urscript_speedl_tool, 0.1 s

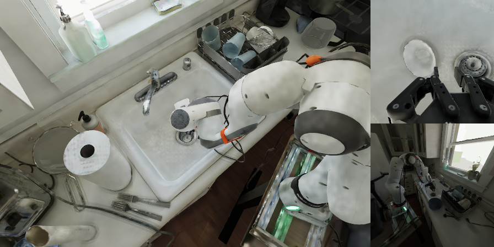R 61 886 472, 22 86 45, -35 50 -79, 32. Camera 835, 1 89 46, 100 -1 0

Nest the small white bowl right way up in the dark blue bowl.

speedl(in_tool([-0.009, -0.014, 0.093, 0.01, 0.02, 0.00]), a=5)
rq_move(160)
